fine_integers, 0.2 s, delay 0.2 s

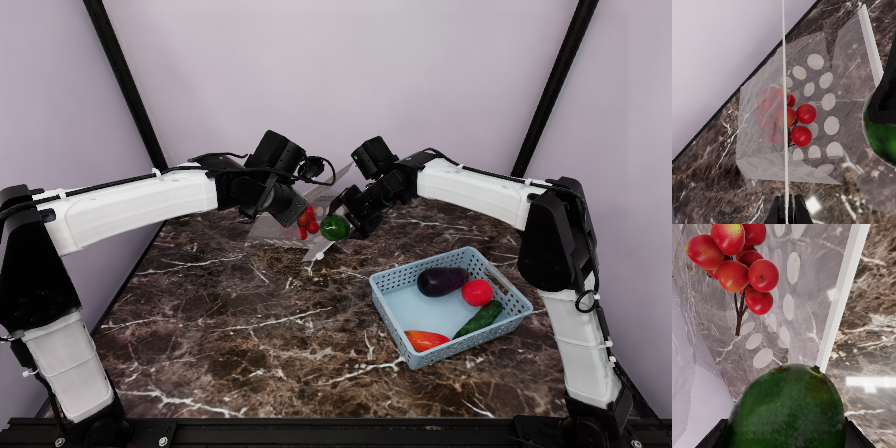R 399 6 169, 28 58 -77, -39 -66 -64, 64. L 392 112 238, 74 -14 -66, -53 -72 -45, 1. Camera -180 8 658, 77 1 -64, 0 -100 -1
39920,613,16916,-23700,6251,-1726,6358,39210,11205,23774,-24744,10859,-11967,146

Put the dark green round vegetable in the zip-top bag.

41899,4867,16457,-23068,6224,-1717,5704,39227,11190,23796,-24744,10859,-11966,0
